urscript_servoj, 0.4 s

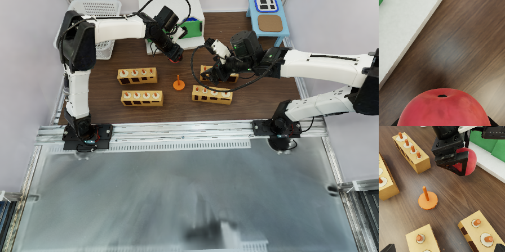R joints 55 64 40 -13 -1 0, 198 -116 171, 45 66 -60, 83 -56 0, 88. L joints -46 123 96 -37 0 0, 360 28 75, 32 -33 -89, -72 -69 0, 69. Camera -291 -23 746, 39 -1 -92, -3 -100 0
servoj([0.9640, 1.1085, 0.7001, -0.2293, -0.0141, 0.0053]) # right
rq_move(3) # right
servoj([-0.8094, 2.1381, 1.6807, -0.6417, -0.0078, 0.0020]) # left
rq_move(58) # left

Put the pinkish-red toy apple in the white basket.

rq_move(0) # right
servoj([-0.8069, 2.1240, 1.6962, -0.6515, -0.0013, 0.0018]) # left
rq_move(173) # left
